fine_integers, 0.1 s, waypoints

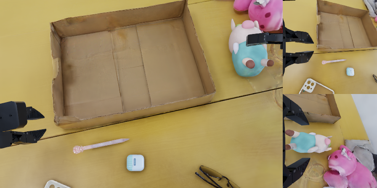R 537 -400 120, 54 13 -83, -13 -96 -23, 108. L 429 241 124, 31 -35 -88, -94 3 -34, 27. Camera 158 40 761, 42 -10 -90, -22 -97 0
53697,-39957,12009,-28202,2857,-8180,10780,42947,24122,12411,20407,-22522,7536,2702

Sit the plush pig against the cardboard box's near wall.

55182,-40539,12042,-28263,3471,-7700,10780,43874,25571,13089,20551,-22501,7550,2832
